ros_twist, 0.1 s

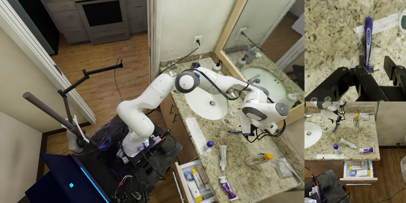R 519 491 70, -6 7 -100, -61 79 9, 37. Camera 296 -186 996, -35 39 -85, 74 67 0

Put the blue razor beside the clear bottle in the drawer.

twist: {linear: {x: -0.003, y: 0.004, z: -0.052}, angular: {x: 0.00, y: 0.00, z: 0.00}}
gripper: {position: 0.038}
